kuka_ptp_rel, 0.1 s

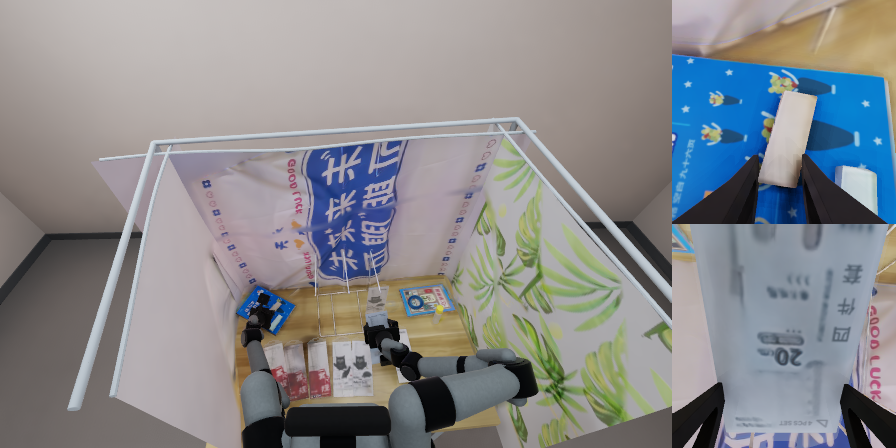R joints -65 66 -108 -123 -110 19 -46, 388 -148 224, 84 8 -54, -12 99 -5, 74. L joints 3 2 24 -85 -29 21 -52, 551 302 29, 68 -29 -67, -39 -92 1, 27. Camera -117 -12 1316, 68 0 -74, -2 -100 -3

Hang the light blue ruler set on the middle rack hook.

R: PTP_REL {A1 0.69, A2 -1.84, A3 -0.04, A4 -0.21, A5 -2.81, A6 1.96, A7 -3.63}
R: GRIP(69.7)
L: PTP_REL {A1 0.04, A2 -0.02, A3 -0.04, A4 -0.14, A5 -0.03, A6 0.12, A7 -0.05}
L: GRIP(22.1)
